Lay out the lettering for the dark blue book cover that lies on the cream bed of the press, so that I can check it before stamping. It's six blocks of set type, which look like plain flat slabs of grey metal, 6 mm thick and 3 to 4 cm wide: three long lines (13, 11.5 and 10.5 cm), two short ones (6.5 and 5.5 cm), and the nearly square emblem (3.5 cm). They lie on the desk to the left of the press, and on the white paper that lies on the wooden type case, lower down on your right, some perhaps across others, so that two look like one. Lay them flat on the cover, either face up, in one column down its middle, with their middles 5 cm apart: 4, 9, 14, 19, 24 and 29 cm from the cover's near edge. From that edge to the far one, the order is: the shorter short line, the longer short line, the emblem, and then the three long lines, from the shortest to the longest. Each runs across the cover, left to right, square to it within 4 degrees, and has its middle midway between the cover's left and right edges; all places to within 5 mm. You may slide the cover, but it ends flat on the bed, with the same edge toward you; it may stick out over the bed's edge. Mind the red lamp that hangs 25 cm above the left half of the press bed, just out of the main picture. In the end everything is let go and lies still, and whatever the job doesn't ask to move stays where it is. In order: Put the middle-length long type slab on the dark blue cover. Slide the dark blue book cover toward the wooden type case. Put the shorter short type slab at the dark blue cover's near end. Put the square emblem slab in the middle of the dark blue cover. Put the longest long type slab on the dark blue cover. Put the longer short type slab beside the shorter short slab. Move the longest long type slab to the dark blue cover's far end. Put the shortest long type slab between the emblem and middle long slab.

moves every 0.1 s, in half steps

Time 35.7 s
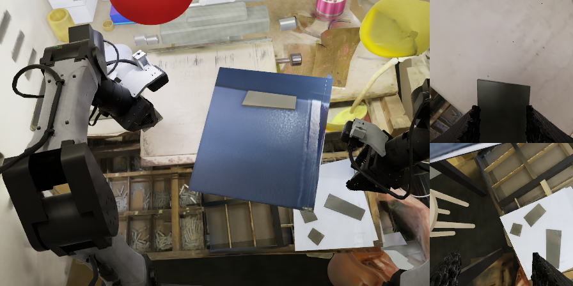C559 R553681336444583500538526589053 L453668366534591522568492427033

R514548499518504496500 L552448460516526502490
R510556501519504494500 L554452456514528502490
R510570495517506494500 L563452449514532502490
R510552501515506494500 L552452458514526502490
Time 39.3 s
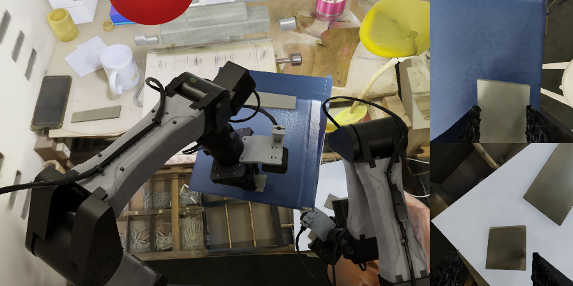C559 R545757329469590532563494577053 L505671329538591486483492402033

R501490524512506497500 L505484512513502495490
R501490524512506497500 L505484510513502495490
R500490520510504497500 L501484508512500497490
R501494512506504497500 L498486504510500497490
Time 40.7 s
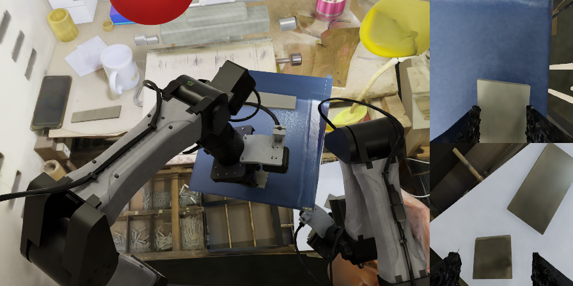C559 R545757332472588538565488575053 L506670331540591492482499402033

R499516494 L502514502
R500520496 L502512502
R500520500 L502514502
R498520502 L502514502
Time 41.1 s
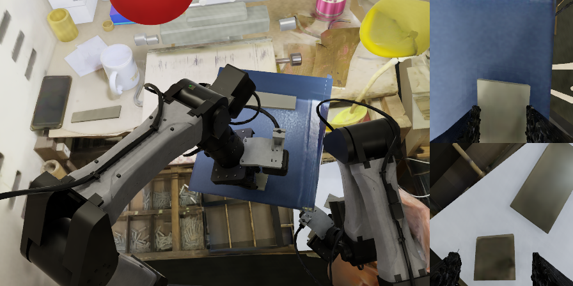C559 R545758332472588537565489575053 L506672330540591492482499402033

R498518500 L502510502
R500516500 L502510502
R500516498 L502510502
R500516498 L502510502
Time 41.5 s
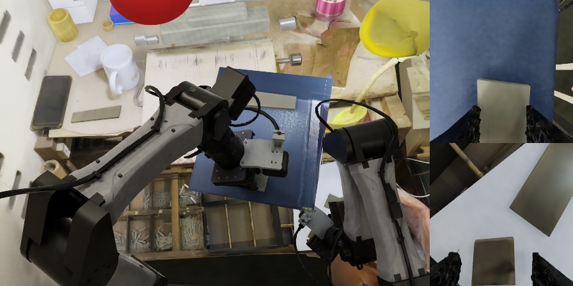C559 R545759332472588538565488575053 L506673331540591492482499402033

R500514498 L500508502
R500512498 L500504502
R500510498
R500510498
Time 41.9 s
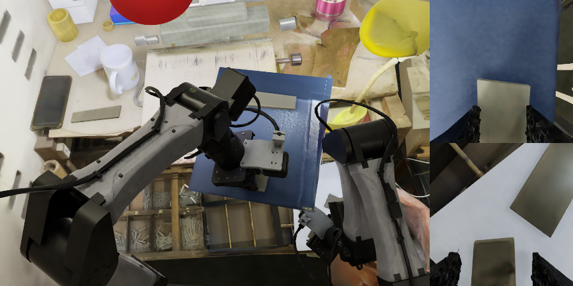C559 R545760332472588538565488575053 L506673331540591492482499402033

R500510496
R500508496
R500504498
hold
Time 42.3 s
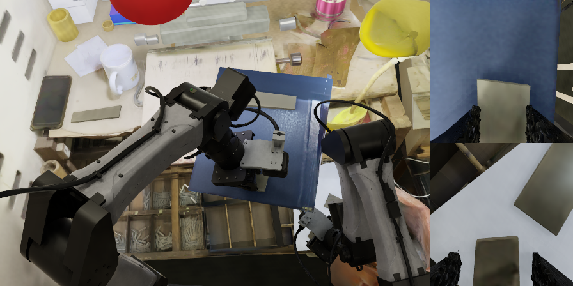C559 R545761332472589537565489575053 L506673331540591492482499402033

hold
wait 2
R498502500500498500460 L500502500498498500518
R498502500500498500460 L500502500498498500518
R502502496498500500466 L502502500500498500517
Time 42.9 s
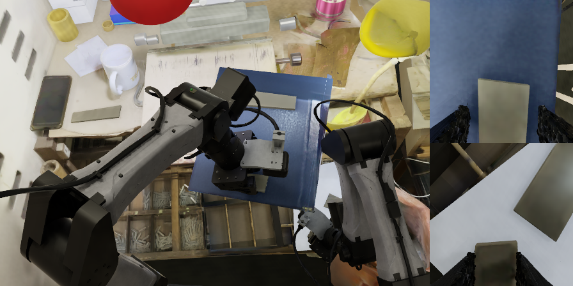C559 R544761332471588537564489576031 L506673331540591492483499402050

R502502496498500500470
R502502496498500500470 L500500500
R502500496498500500470 L500498498
R501496494 L498494498
R501492494 L498492498
R501486492 L498482498
R503478492 L500470498
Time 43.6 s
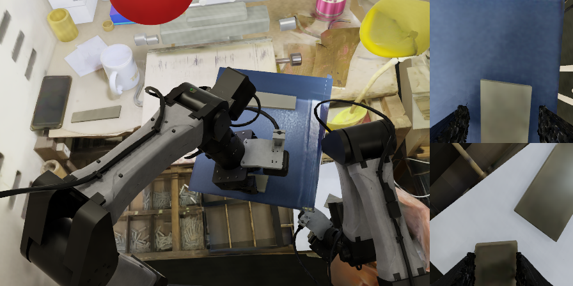C559 R544761332470588537564490576031 L506673331541591493483499401050

R503468490 L498458502500490500500
R503460492 L496450502500480500500
R502450500502500504490 L482454504498466502507
R502448498501498508490 L471454507498456502507
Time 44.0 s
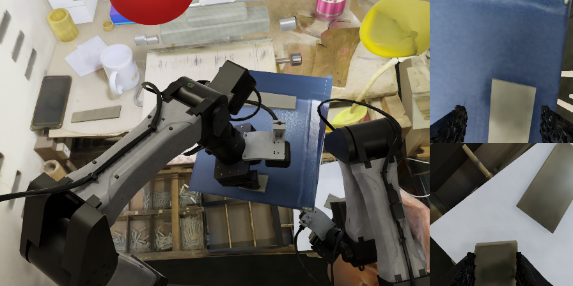C559 R545757330470588536564490576031 L507670332541591495491498400053

R503442494498494514490 L456452517502448500500
R501436492496490521490 L446452526502444500500
R501426490497486525490 L433460535502442502500
R496420482495482527490 L429470536500442502500
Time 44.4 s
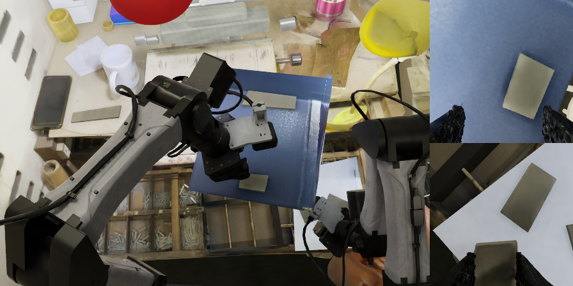C559 R547747333461584538564495577031 L499665337541591507520498402056

R493418475493478527490 L427474536502442502500
R491418469489476527490 L427474534502444502500
R490420461487476526490 L427480532502444502500
R489422453483476526490 L427486532500444502500
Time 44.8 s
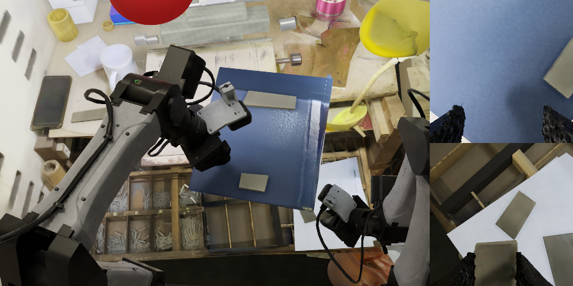C559 R548733334449578536558500582031 L488663344537591518548498412056

R487422449481476526490 L427488532500444502500
R487420457482476524490 L427490534502444502500
R486416461484478524490 L427490534504444502500
R484414460484478524490 L428490538506444503500
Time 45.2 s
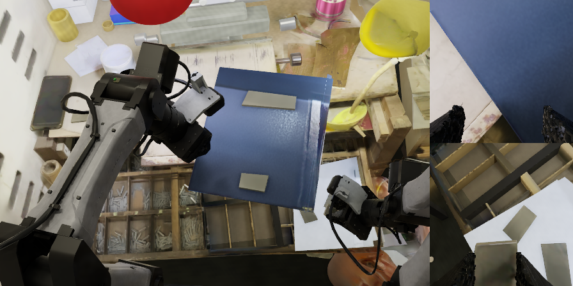C559 R549722334441575531551505586031 L479663348531592524568496427056

R484414460482480522490 L428488542508444503500
R484410462482480520490 L428488546508444503500
R484406463484482520490 L427490548508444503500
R484404463484484518490 L427492550508444503500
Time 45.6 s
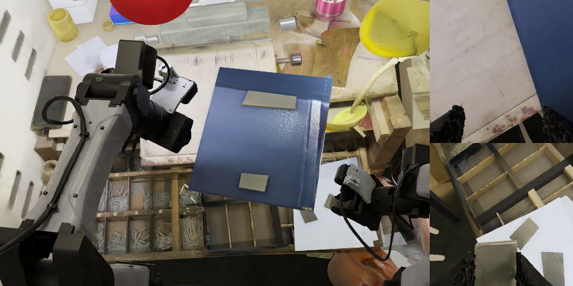C559 R550709333433571523542510590031 L467663354521592532587497452056

R482404464484484518490 L425494554508444503500
R480402466484486516490 L426496556506442503500
R480400468485486514490 L424496558506442503500
R479396470485488512490 L424490560509442505500
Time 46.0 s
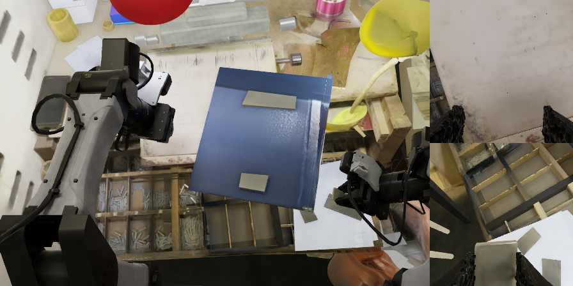C559 R550697334430569516535513593031 L457666359511593534597496478056

R477396472485490512490 L422486565513442505500
R475396473485490510490 L422484565513442507500
R471398473485490508490 L420486563513440507500
R467398475485490506490 L420486563511440507500
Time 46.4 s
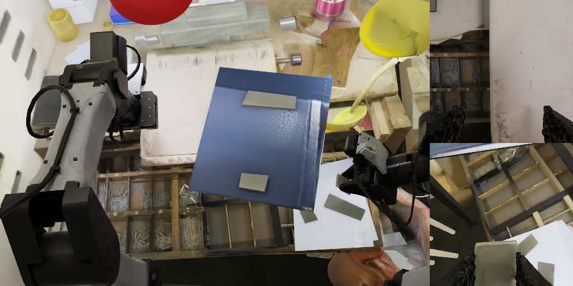C559 R549684336429569513531515594031 L447668365500594535600497505056

R461398476484490504490 L418488561511440507500
R461400478484490500490 L418488561511440507500
R458404480484494498490 L418492559511440509500
R458410480481496494490 L418494557511438509500
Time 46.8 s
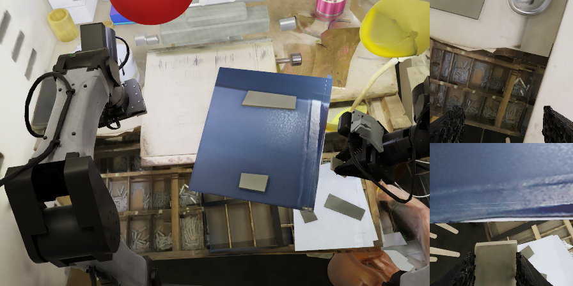C559 R545672338428569509526514596031 L438670371491594534596498530056

R454418483481498492490 L415496555511438509500
R451424489483500488490 L413496556511438509500
R466446482483502490490 L434490541511454509500
R466460486483504490490 L438490539509458509500
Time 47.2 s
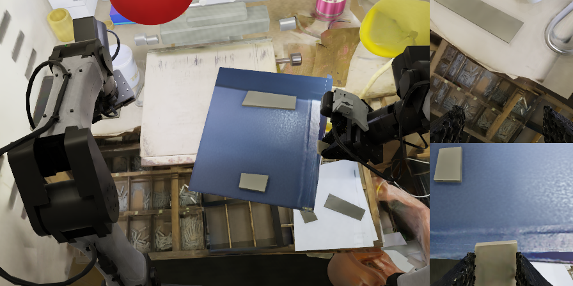C559 R537661342431572506522513597031 L428673377481593530583499556056

R470470487481504488490 L443492534509462509500
R465470494485502488490 L442494536507462509500
R475478493485504492490 L452496523505470510500
R481488490485506492490 L456494521505474510500
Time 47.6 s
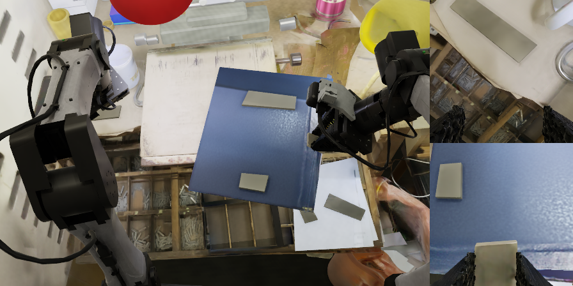C559 R532658344434575504522514596031 L423674381476593528574499568056

R483490490485504490490 L460490518505476510500
R479488492489502491490 L458490521505476510500
R481486492491502491490 L460494518503478510500
R485490492491504491490 L461496514501480508500
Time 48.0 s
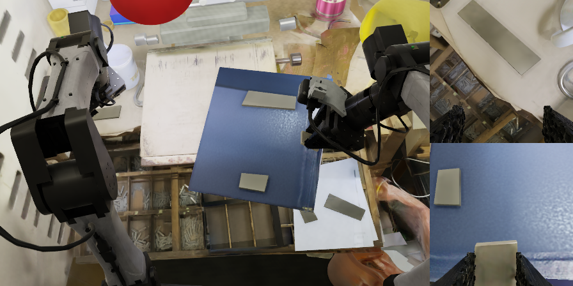C559 R530657345436577503522515596031 L420675383473593527567498574056

R485488494491504491490 L463494514501482508500
R485488496493504491490 L463494512501482508500
R487490493493502493490 L466494506499484508500
R493490491493502495490 L472494503497488508500
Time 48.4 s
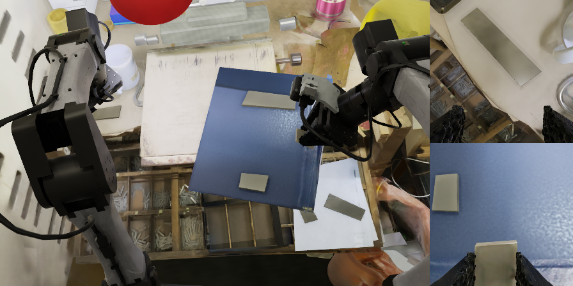C559 R528657346438578502523515596031 L418675385472592526563497578056

R497492490493502495490 L476494499497490508500
R499492488494504497490 L478492498497492508500
R499490486494502497490 L479492496497494508500
R497490486494502497490 L479492496497496508500
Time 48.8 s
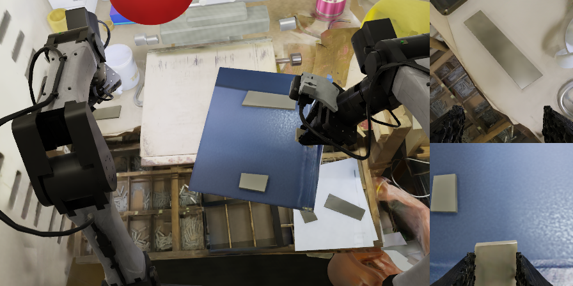C559 R527657346439579502524516596031 L417675385470592525561498579056

R497490486496502496490 L482494498497496508500
R499494488 L488496497499498506500
R501498490 L494500499
R501496494
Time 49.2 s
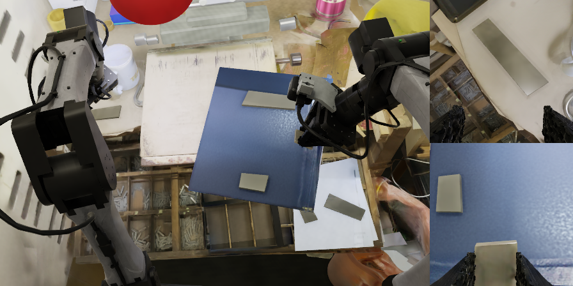C559 R527656345440580500525518595031 L415674385467591524560501580056

R502496496
R500494498
R500494498
R500494498
R500494498
R500496498
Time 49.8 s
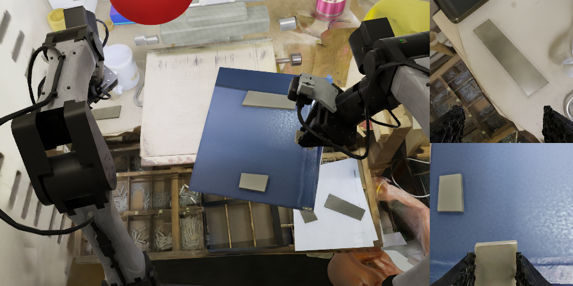C559 R527656345440580501525518595031 L415674385467591524560501580056

hold
hold
hold
R479504514501498494490 L483512510498486498500
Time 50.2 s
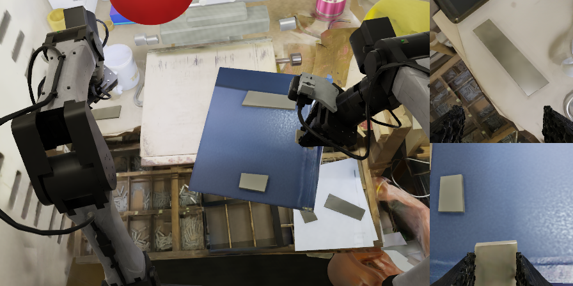C559 R527656345440580501525517595031 L415674385467591524560501580056

R459506531500498486490 L464522520498470498500
R442510544504496479490 L449534530498456498500
R440524559502500478490 L443538528498446500500
R448546562501504472490 L446538522500442500500
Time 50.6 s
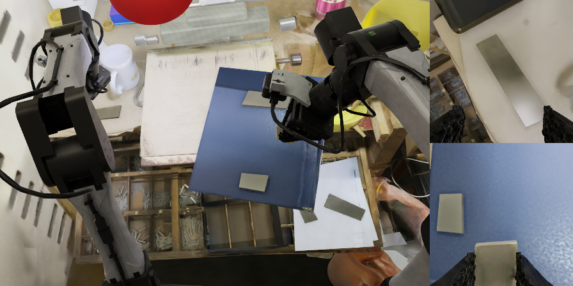C559 R518654347446584500520514597031 L409680390464592518547501588056

R452554563505506469490 L448538520500440502500
R462552558509504471490 L455542513500440502500
R474548553511504473490 L464542506498444502500
R485540548512506479490 L475534497496454500500
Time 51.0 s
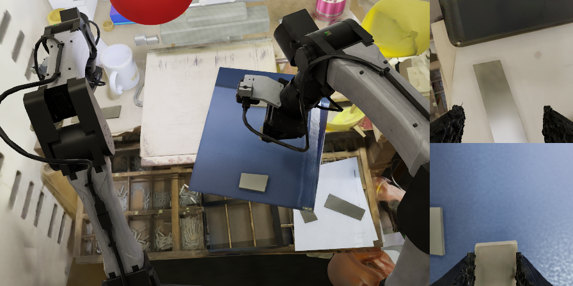C559 R511661351459591499520510597031 L401688395460591508519500598056

R493538543510506483490 L485526492496456500500
R496536539510504485490 L489522489496458502500
R496538537509502487490 L491522487496458502500
R495536533507502491490 L494518485494470501500
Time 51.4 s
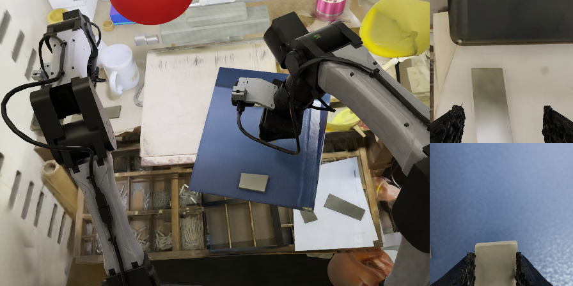C559 R511663352465594503521505598031 L399692396459591502502499600056

R495534531505502493490 L496518482494478501500
R497536526504504496490 L498516484494484501500
R497538525 L497516486494488501500
R496542521 L497522486492490501500
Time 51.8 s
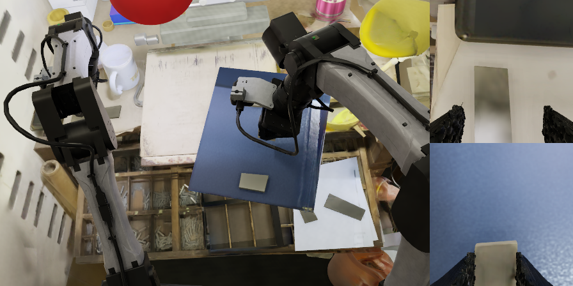C559 R510663354466594505521503598031 L399694395460592499494498600056

R496542519 L497524486492490501500
R498540518 L497518488494492501500
R496534519 L497512488494494503500
R498532518 L497510490494494503500
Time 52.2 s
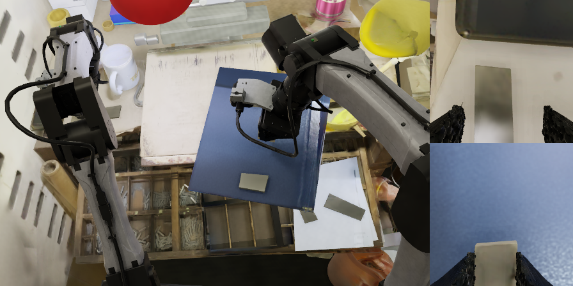C559 R510664354466594505521503598031 L399696395460592498492499600056

R498532518 L497510488494496503500
R498532518 L499510490494496501500
R498530516 L499510490494496501500
R499522510 L499510490494496501500
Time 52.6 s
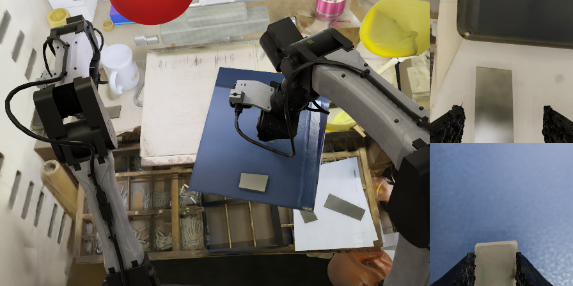C559 R510667355467594505522502598031 L399696395459591497491499600056

R501510506 L499508490494498501500
L499500494
L500496496
L500494500
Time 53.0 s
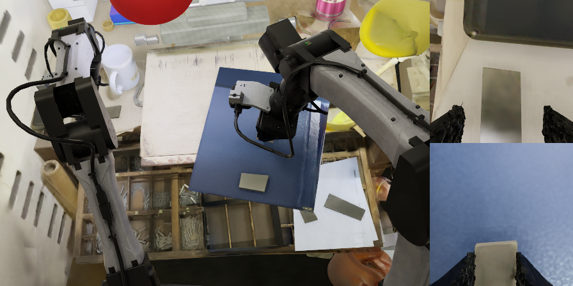C559 R510669356468594505522502597031 L399697394459591494490502599056

L500496502
L500496502
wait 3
R496502498 L498506498
R494504499500498500490 L496512496
R494504499 L496512496
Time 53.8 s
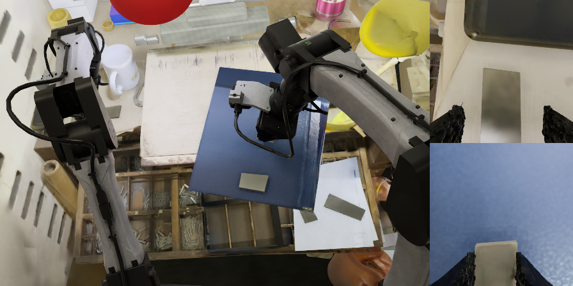C559 R510669356468594505522502597031 L399697393459591494490502599056

R492508497 L498518498
R490510497 L496518500
R490514497 L498518502
R494514499 L498518504
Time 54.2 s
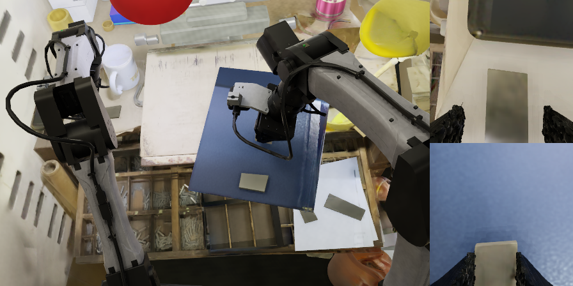C559 R509669356467594505522502598031 L399699392460591493490503599056

R496514500 L497516506
R496514502 L497516506
R496512502 L496518504
R496512500 L498520502
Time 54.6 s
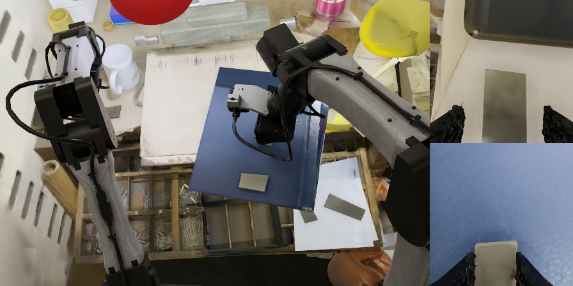C559 R509671356467594505522502598031 L399699393459591494490502599056

R496510500 L498516502
R496510500 L498514502
R496506500 L498512502
R496506500 L498512504
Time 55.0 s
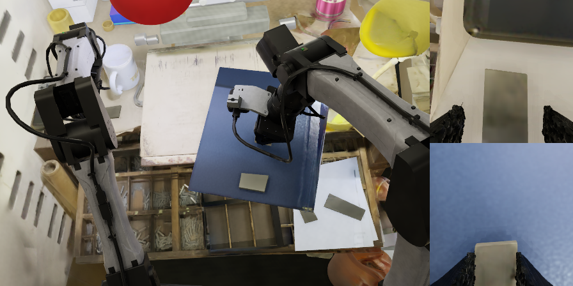C559 R509671356467594505522502598031 L399700393459591494490502599056

R496506500 L496510502
R498506500 L496508502
R498506500 L498504502
R498506498
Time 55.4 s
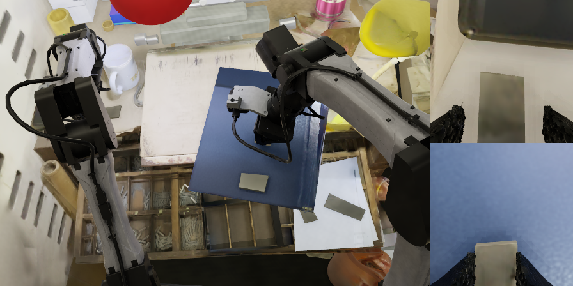C559 R509672356467594505522502598031 L398701393458591495490501599056

R498504498 L502504498
L504504498
L504504498
L504504498
L504504498
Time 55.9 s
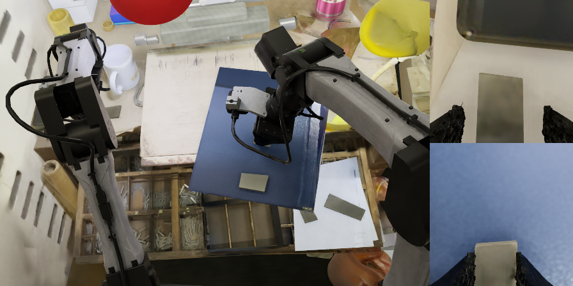C559 R508672356467594505521502598031 L398701394458591495490501599056

R502500500498500500518 L504502498500500498460
R502500500500500500518 L504502498500500498460
R502500500500500500516 L506502495498500496463
L506502495498500496471
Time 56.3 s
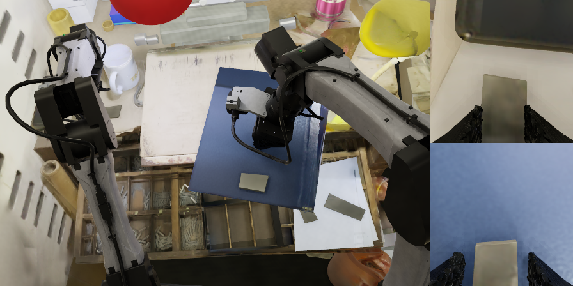C559 R508672356467594505522502598048 L398701394457590495490500599031

R502496500 L506502495498500496471
R502494500 L506500495498500496471
R500490500 L504490498
R500488500 L502478500
R500478500 L502460500500502498490
R500466502 L500442504
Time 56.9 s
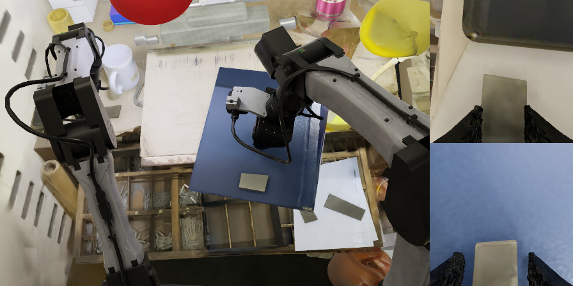C559 R508672356467594505522502598048 L398700393459591494489502599031

R506448501507502505539 L502426504507518505490
R512436497513502509539 L504410504513534511490
R540436484517504512520 L512398499517542512490
R562424475524506516500 L511370513528544515490
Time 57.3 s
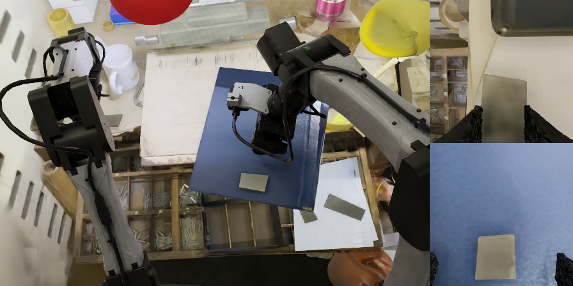C559 R511668354466594508523500597087 L400697386459591494502508600031

R572424474526506517500 L509366531534540514490
R573432488528502519500 L513378529532540513490
R571450490526498519500 L520394518527540511490
R577464490524496518500 L525404509525540511490
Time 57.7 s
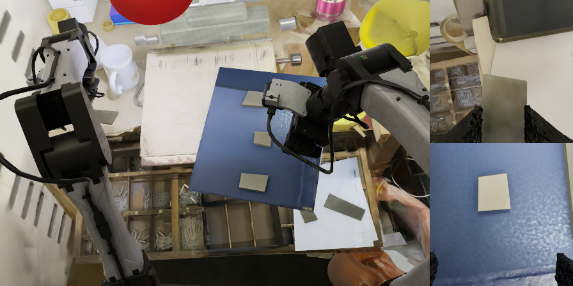C559 R523662352462591518529493596087 L401686385458590506516501599031

R551466492522492516500 L520412518525532509490
R550468497524490516500 L526408521527532509490
R554476498524488516500 L534406520529534509490
R572484496524490516500 L543406507527538509490
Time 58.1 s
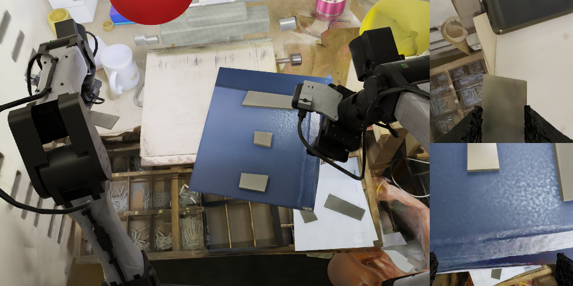C559 R534662351458588523531490595087 L404682381459590513529499596031

R552480498524490514500 L534410516527532509490
R544488501523488512500 L536410518529532509490
R545498503523486512500 L542418514529534507490
R559510504523486512500 L555422502527538507490
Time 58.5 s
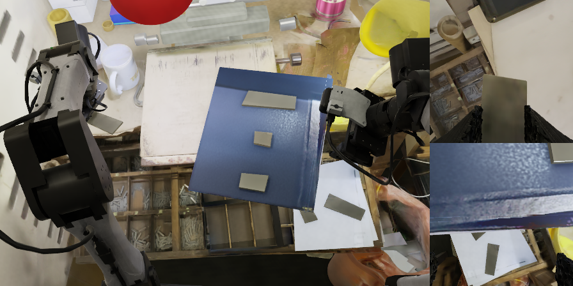C559 R547665350454585527532487594087 L410676377462590523544496590031

R545502505523488510500 L544422513527532507490
R533512509523484510500 L548420517529532507490
R528526513521484510500 L552424517527534505490
R534546514519484510500 L563430505525538505490
